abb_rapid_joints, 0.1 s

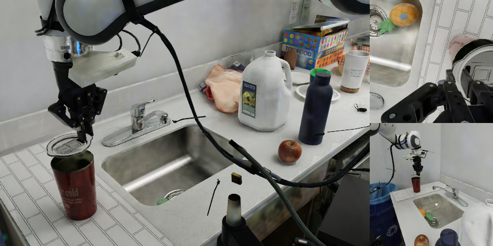R joints 24 35 4 -74 -3 108 29, 648 326 192, -1 -1 -100, 0 100 -1, 16. Camera 116 714 550, 50 -72 -47, -82 -57 0
MoveAbsJ [23.6,35.2,4.3,-73.8,-3.0,108.5,28.5], vmax, fine, tool0;
g_MoveTo 15.6;

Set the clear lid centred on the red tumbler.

MoveAbsJ [23.5,35.2,4.4,-73.8,-3.0,108.5,28.3], vmax, fine, tool0;
g_MoveTo 0.2;
